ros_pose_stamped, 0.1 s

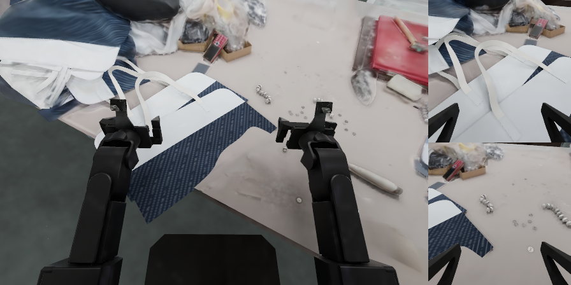R 552 -231 112, 92 0 -38, -1 -100 -1, 99. L 550 225 111, 93 -2 -37, -2 -100 1, 99. Base. Camera 217 24 552, 51 -2 -86, 0 -100 3
right_pose: {position: {x: 0.5519, y: -0.2306, z: 0.1118}, orientation: {x: -0.831, y: 0.007, z: -0.556, w: 0.003}}
right_gripper: {position: 0.0988}
left_pose: {position: {x: 0.5499, y: 0.2247, z: 0.1109}, orientation: {x: 0.827, y: -0.005, z: 0.563, w: 0.007}}
left_gripper: {position: 0.0994}
base: {forward: 0.0000, left: 0.0000, turn_left: 0.000}

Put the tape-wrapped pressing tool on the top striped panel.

right_pose: {position: {x: 0.5519, y: -0.2305, z: 0.1120}, orientation: {x: -0.831, y: 0.007, z: -0.557, w: 0.004}}
left_pose: {position: {x: 0.5498, y: 0.2246, z: 0.1107}, orientation: {x: 0.827, y: -0.005, z: 0.563, w: 0.007}}
left_gripper: {position: 0.0992}
base: {forward: 0.0095, left: 0.0031, turn_left: 0.002}
